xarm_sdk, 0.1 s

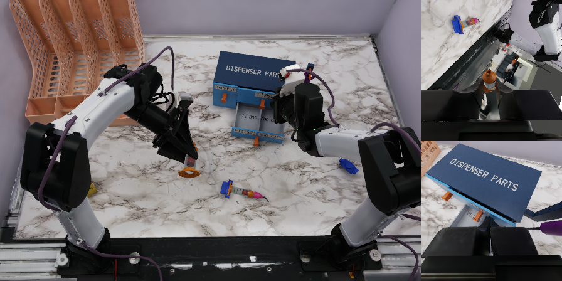R 419 -168 87, 87 31 -39, 33 -95 -2, 0. L 197 70 196, -34 -80 -49, 9 -54 83, 28. Camera -178 32 917, 50 -1 -87, -2 -100 1
right.set_servo_cartesian([418.9, -167.6, 86.9, -177.1, -67.1, 16.4])
right.set_gripper_position(0)
left.set_servo_cartesian([197.0, 70.1, 196.4, 120.3, 15.1, -14.2])
left.set_gripper_position(257)

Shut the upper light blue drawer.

right.set_servo_cartesian([435.7, -173.0, 95.4, -179.4, -70.0, 17.5])
left.set_servo_cartesian([197.1, 70.1, 196.1, 120.3, 15.2, -14.2])
left.set_gripper_position(0)
